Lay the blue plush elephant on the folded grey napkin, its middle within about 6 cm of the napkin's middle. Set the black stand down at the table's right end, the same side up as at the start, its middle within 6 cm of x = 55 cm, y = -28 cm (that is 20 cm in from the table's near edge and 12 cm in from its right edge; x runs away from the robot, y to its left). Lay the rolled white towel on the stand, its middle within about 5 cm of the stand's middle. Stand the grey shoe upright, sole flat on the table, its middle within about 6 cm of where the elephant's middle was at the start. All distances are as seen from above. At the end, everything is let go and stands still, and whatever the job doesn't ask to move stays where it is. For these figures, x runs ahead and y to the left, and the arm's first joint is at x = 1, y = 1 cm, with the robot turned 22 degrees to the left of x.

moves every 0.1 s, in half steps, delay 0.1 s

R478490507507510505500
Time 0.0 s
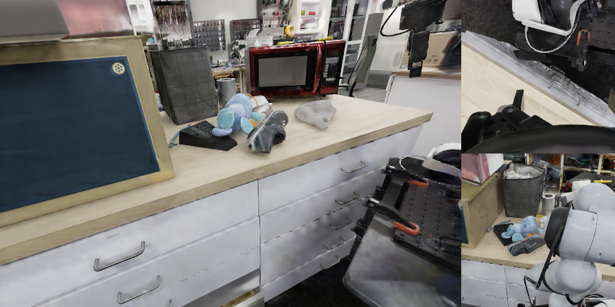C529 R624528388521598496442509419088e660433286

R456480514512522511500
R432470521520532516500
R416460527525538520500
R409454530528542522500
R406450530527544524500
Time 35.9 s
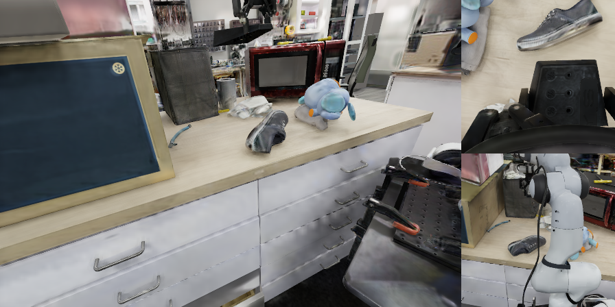C529 R522492419509599489415502447079e605435348

R503488495
R499492497
R496498499
R494502501
R496502502
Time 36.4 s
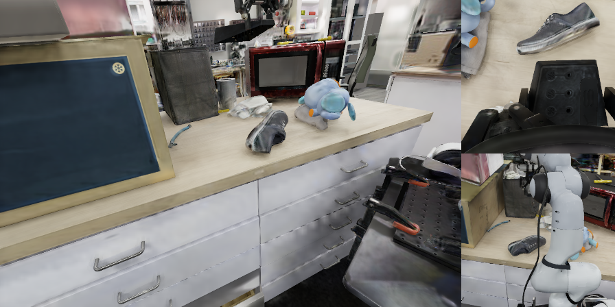C529 R523490418509599488415501447079e606435348

R498502503
R497502505
R497502505
R498502503
R498502503
R498502503
R498502503
R498502503
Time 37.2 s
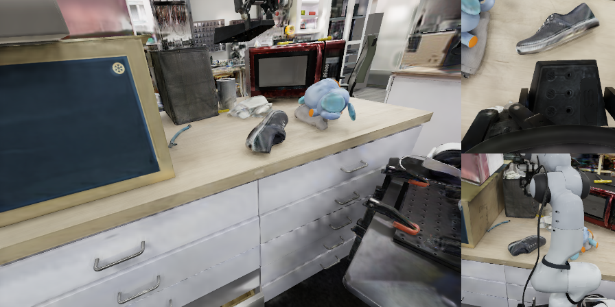C529 R523491418508599488415501447079e606435348

hold
hold
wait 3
R523498506
R546498515500502500490
R573498524
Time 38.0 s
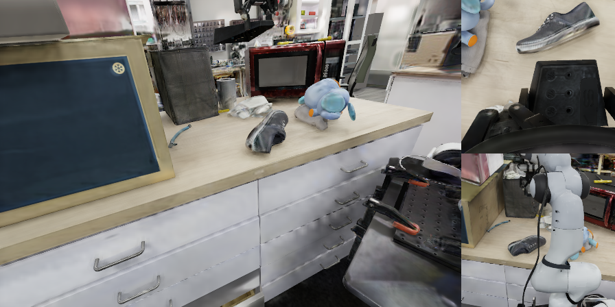C529 R523491419508599488415500447079e606435348

R594498526
R606496522
R585496508
R583496504
R584500505
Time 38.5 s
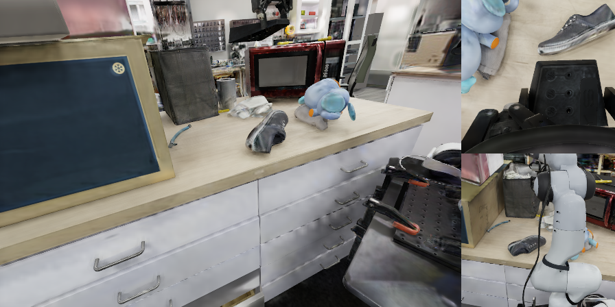C529 R537490426509599487415501448079e610433348

R594502509
R578502507
R581502510504502505490
R581502512504502505490
R591504517504502505490
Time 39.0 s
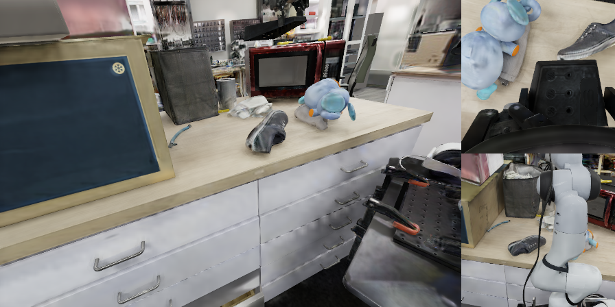C529 R551489430510598486415501447079e616430345

R572504511505502503490
R574504512507502505490
R577504515507500505490
R587504519507500505490
R573504514505500503490
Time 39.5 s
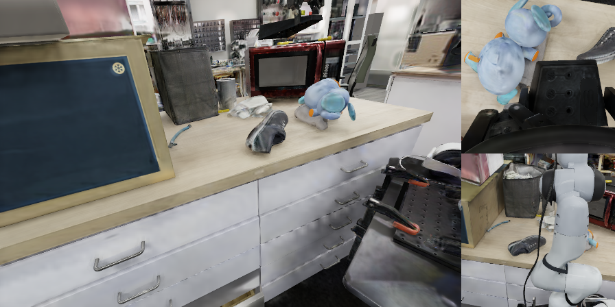C529 R565489434509598485415500448079e620428343

R576504516505502503490
R578504517505500503490
R587504521507500505490
R572504516508500503490
R576502516508502503490
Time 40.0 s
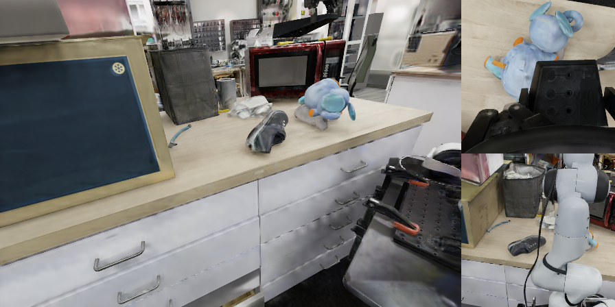C529 R579489439508598485414499448079e623428342

R579502516506500502490
R589502523506500502490
R574504517507500500490
R577504519507500500490
R581504520507500500490
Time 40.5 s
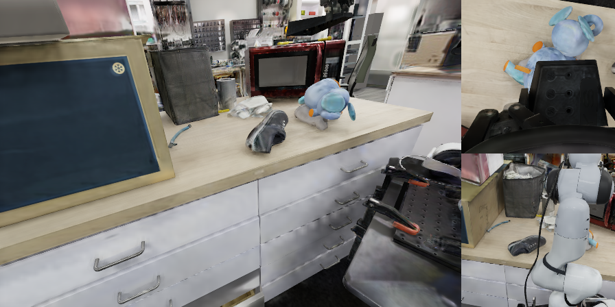C529 R593489444507599484414498449079e626427342

R591502524508500498490
R577502519508500498490
R580502521508500498490
R582500525508498498490
R592500529507498497490
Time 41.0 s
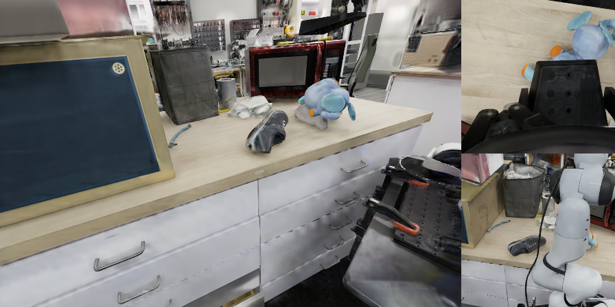C529 R607489448506599485414498449079e629427343

R575500525507500497490
R577500529507500497490
R581498534507500497490
R589500540507498497490
R574500537507500497490
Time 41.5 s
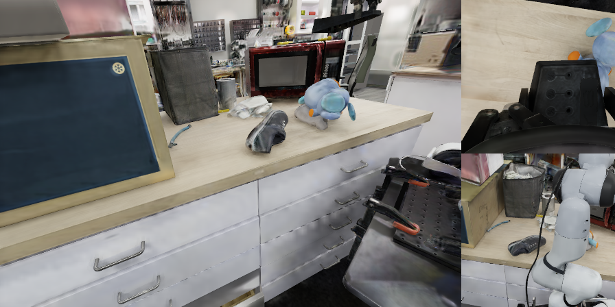C529 R621488451506599485414497449079e631427343

R576504541505500496490
R580508543505500496490
R589510547505498496490
R575508540505500496490
R573522538505500496490
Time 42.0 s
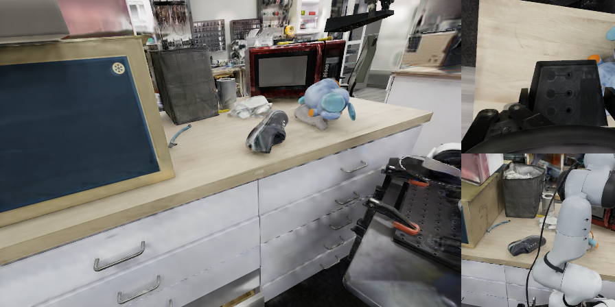C529 R635489456506599485414497450079e633429347

R572534540505500496490
R576546541505500496490
R563540536505500496490
R550554530505500496490
R538568526507498497490
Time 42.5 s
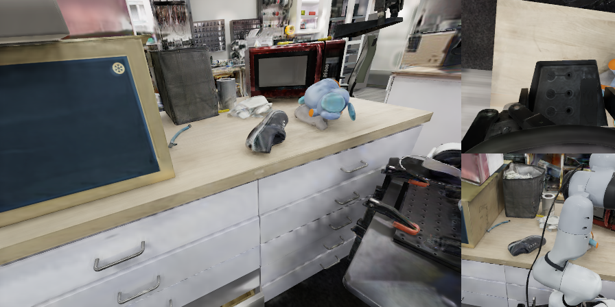C529 R647495460506599485413498450079e634431352

R533584523507498497490
R527572514
R520578506
R515582503
R510592500
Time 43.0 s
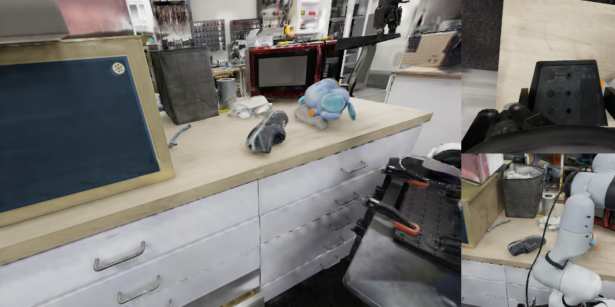C529 R651508464507599485414499450079e635433355

R508576498
R508580496
R507584497
R507592497
R505576496
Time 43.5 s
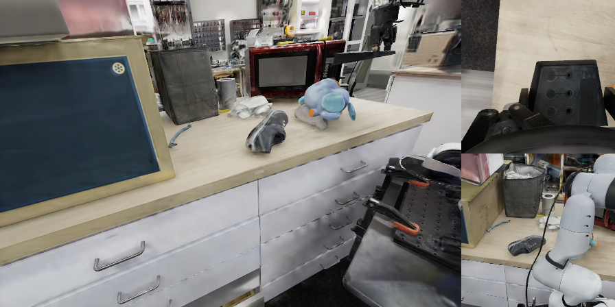C529 R652523464507599485414499449079e635434357

R505580496
R505584496506502502490
R505584496506502502490
R509590487508502503490
R514592480509502504490
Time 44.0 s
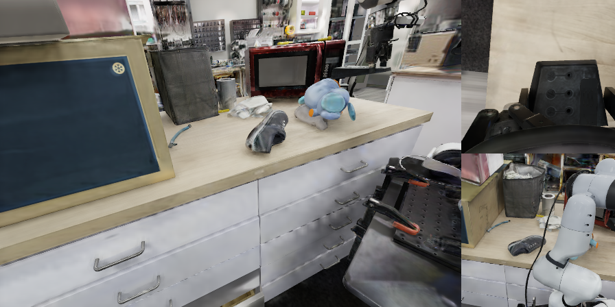C529 R652538464508599485414499449079e634435359

R520584468513502506490
R524576455514500507490
R523570453514500507490
R520564450514500507490
R515558454516502509490
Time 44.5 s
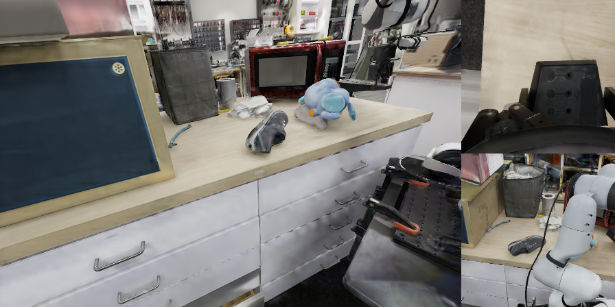C529 R656554460505599489414499449079e636436361

R511554456517502507490
R507552461515500506490
R506550463513500506490
R502546470511500505490
R502546477511500505490
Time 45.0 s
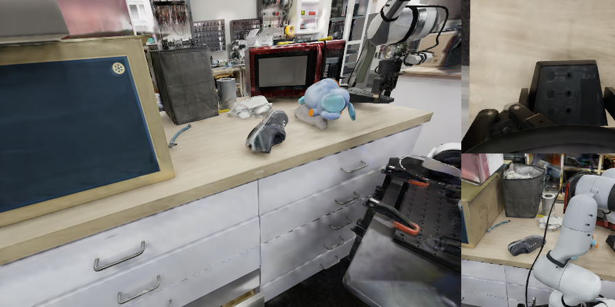C529 R659566455502600495414499449079e637436361

R501542484511502502490
R502540487509502501490
R500528490508500503490
R498516492506500502490
R500508490506500502514
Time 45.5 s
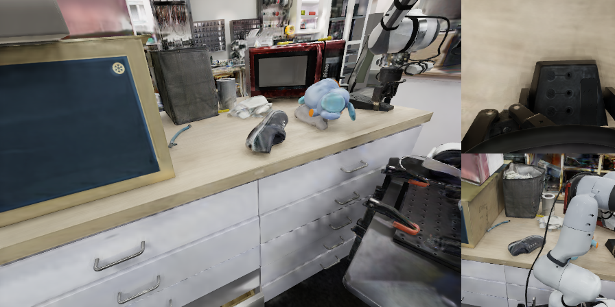C529 R659573454501600497414499449079e637437363

R500506490504500501509
R498506489504500501509
R498506489
R498504489
R498502489
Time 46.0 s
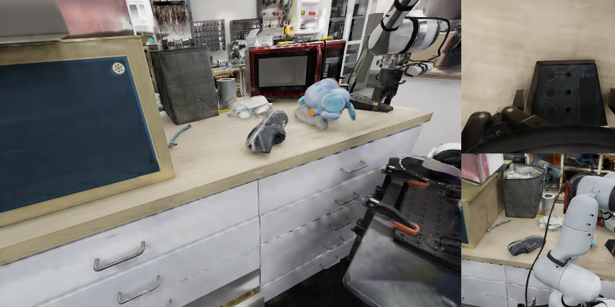C529 R659574454501600498414500449088e637437363

R498498492
R499494494
R498492496
R499492497
R498494499
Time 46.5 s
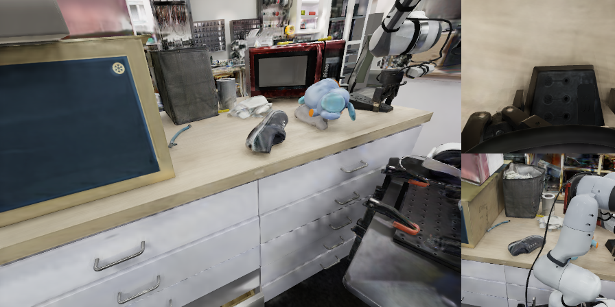C529 R659574453501600499414500449088e637437362

R500470500
R499446502
R499404502
R498370499
R500356500
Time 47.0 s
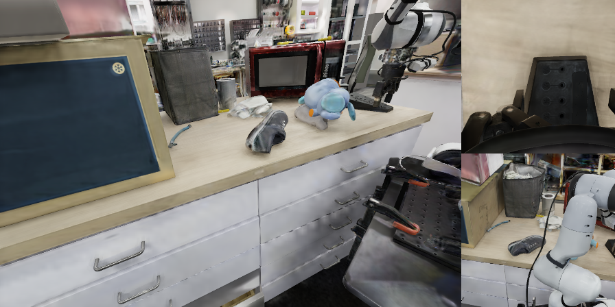C529 R658566454499600501414500449088e638434358

R503354499
R507402497495504497500
R508448496495504494500
R511486495493504493500
R509506497491504492500
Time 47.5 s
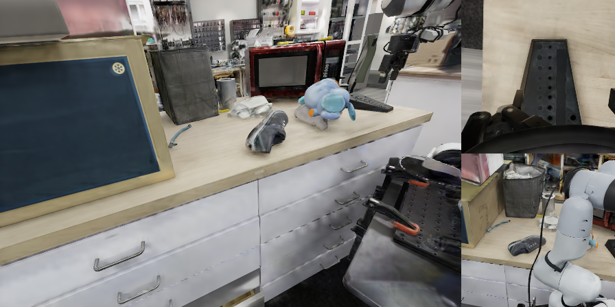C529 R657545454497600503415499448088e638429346

R509510497490504493500
R508510498492504494500
R508508503495504494500
R507506507496504495500
R506502509
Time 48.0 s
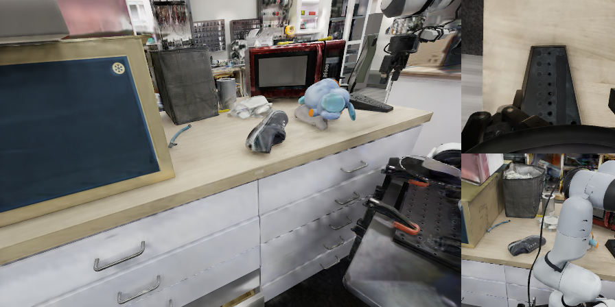C529 R658546453499600501414500449088e638429346

R503500509
R503498507
hold
hold
hold
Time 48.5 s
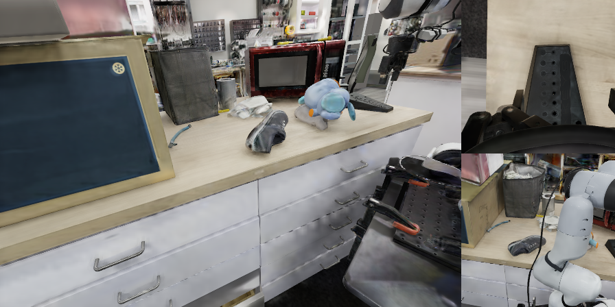C529 R659546454501600500413500450088e638429348

hold
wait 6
R482478490505492496465
R465456481510484490465
R441424469516474480469
R419400456523466474479
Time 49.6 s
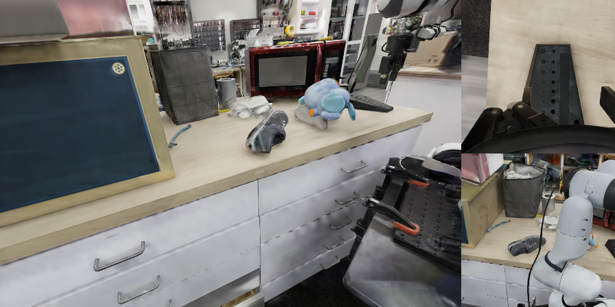C529 R657544454505600500416504446069e637428345

R403392447528462473489
R396396440531460473500
R400420438529464476500
R406442440528466478500
R419462449524470483500
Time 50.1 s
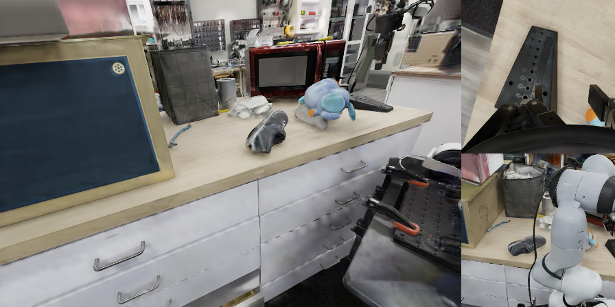C529 R640526447522596516434527430053e637423325

R420478454521472483500
R419486456521472483500
R416490459521472483500
R410492457521472483500
R409492456521472483500
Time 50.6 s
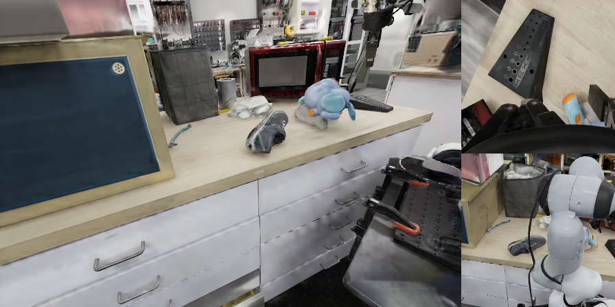C529 R625521440531590531451543424053e636423312

R409494456521472483500
R409494456520470482500
R409496456520470482500
R409496456519470484500
R409496456519472484500
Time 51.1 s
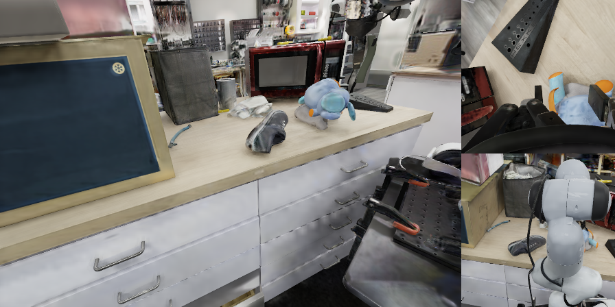C529 R608520433536581546472557423053e635423306

R410496455519472484500
R413496454518472481500
R416498452518472481500
R419500449518472478500
R425502450516474480500
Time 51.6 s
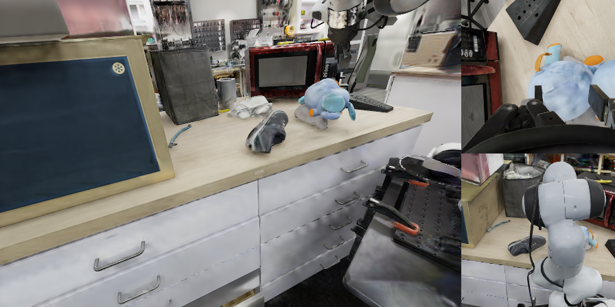C529 R590520426536571561493567426053e633424302

R427506447518474478500
R428510446518472478500
R431512445516474480500
R432520441511470488500
R430524439507466497500
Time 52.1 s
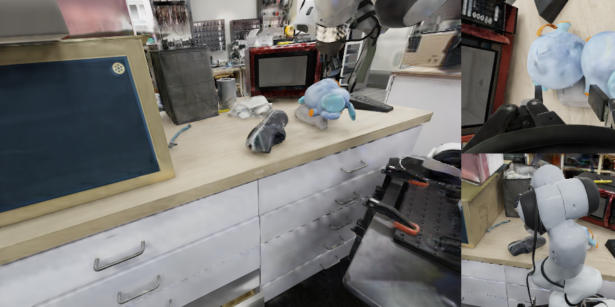C529 R575520417532559574515574435053e632424299

R438526445503468502500
R439528441502464508500
R438530435500462510500
R445528435499462512500
R447532429501462513500
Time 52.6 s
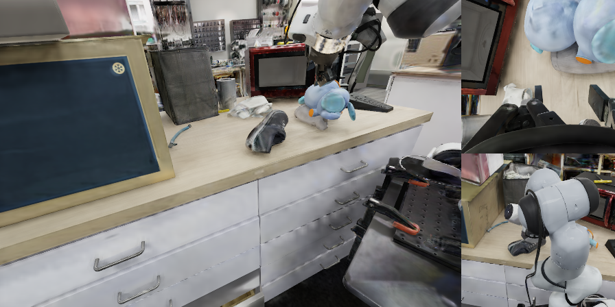C529 R562525408515557580526576441053e633425297

R447534425501460513500
R452534425501462513500
R453538421499462512500
R452540418498462513500
R455538420498464513500
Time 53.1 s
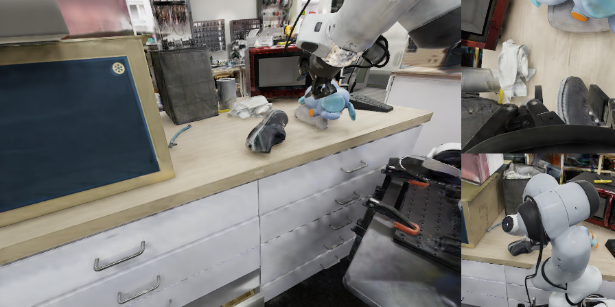C529 R552531397492557582534579449053e635426294

R454540419498464513500
R452542418496462512500
R454542419496464512500
R454548419495462511500
R453552424493462510500
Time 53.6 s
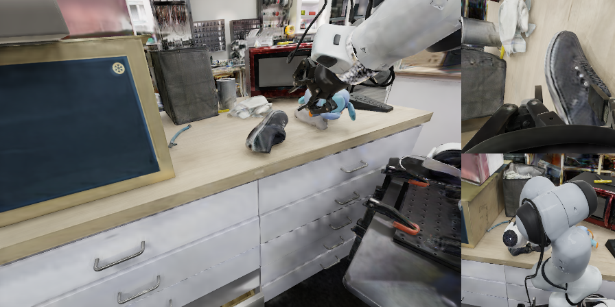C529 R542536384469553579538583459053e634426293

R457552429492466509500
R469544447489476505500
R473544465491480503500
R478542480493484503500
R479542488493486503500
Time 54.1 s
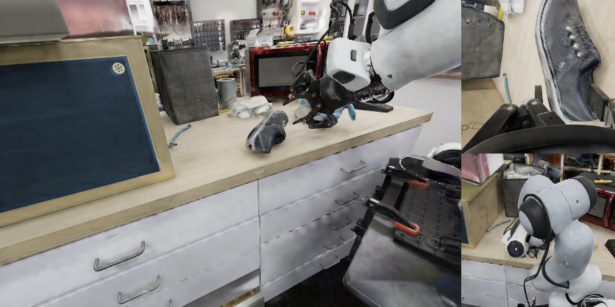C529 R536542375452552571541585466053e633425298

R481544489494488501500
R482540490494490501500
R484538489494490501500
R485536490494490501500
R487534491494492501500
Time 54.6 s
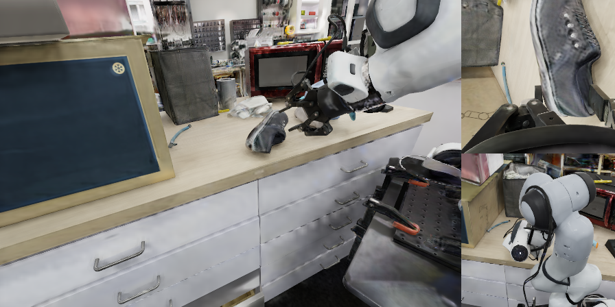C529 R533547375446551567542586469053e629423304

R490530490493492500500
R492526490494494498500
R494520491494496498500
R497516491
R498512492
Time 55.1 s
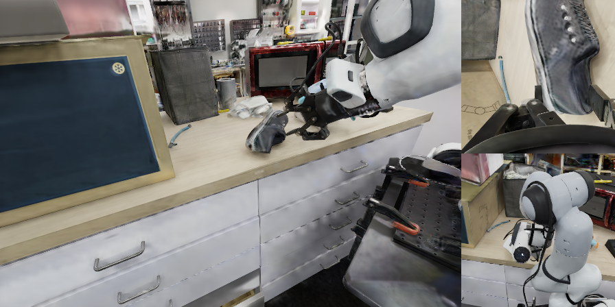C529 R532549375443551565542586470053e627423308

R500512493
R500512493
R500512493
R502508494
R501504496
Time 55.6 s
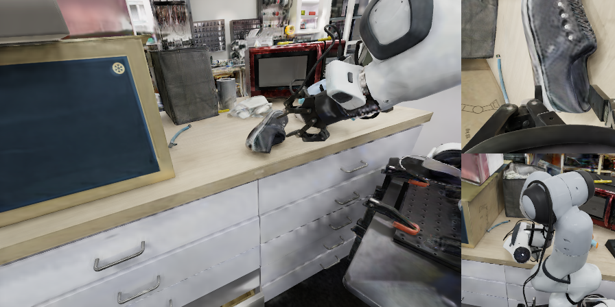C529 R532551374443552564542585469053e626423309

hold
hold
hold
R490510515
R478522528501502498500
R469532542
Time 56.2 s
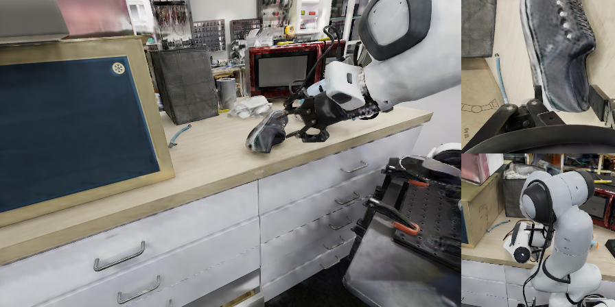C529 R531551374443552564543585469053e625423311

R464542548
R464548553
R465548554
R470542547
R474536541
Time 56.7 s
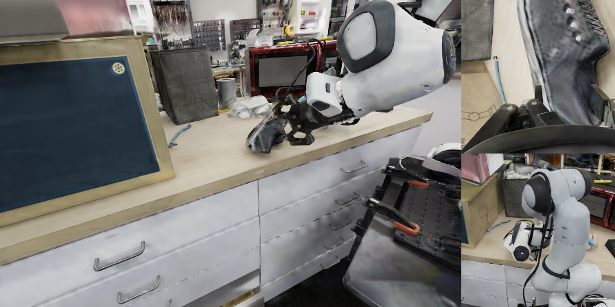C529 R525556381443552564541585468053e618424322

R482524529
R489514519
R494498515505500496460
R498486513507500497460
R500478514507500497460
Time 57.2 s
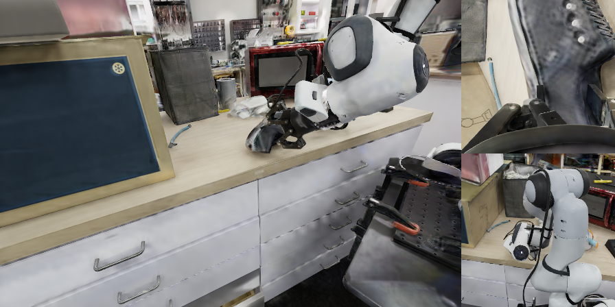C529 R522560384443553563542585467044e614426330

R504478512505500496461
R512480508503502495471
R520488502499502494480
R527498497497502493485
R529504496497502493488
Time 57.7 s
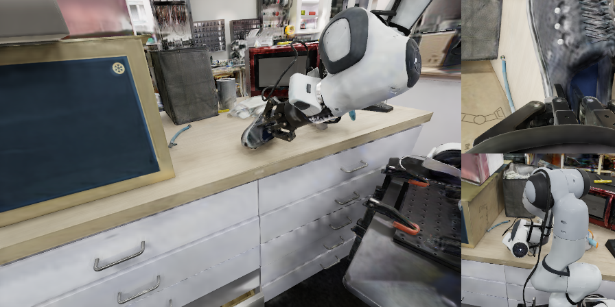C529 R518555386442550564541586470012e614426328

R534482497491504484489
R538462497485504475490
R534438507478510468490
R529424515478516468493
R515428517486512478495
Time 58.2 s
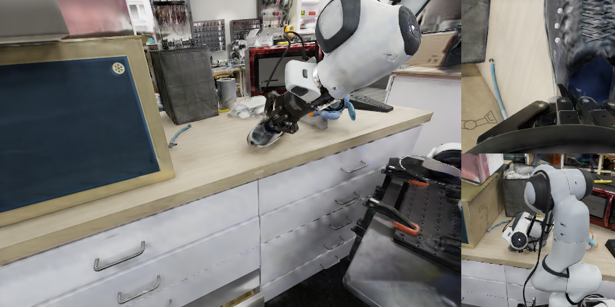C529 R521551386450562561549578461006e618425325

R496430524491514484495
R494444523495514487495
R487446530494520484495
R489452526495516487495
R495462521500510490495
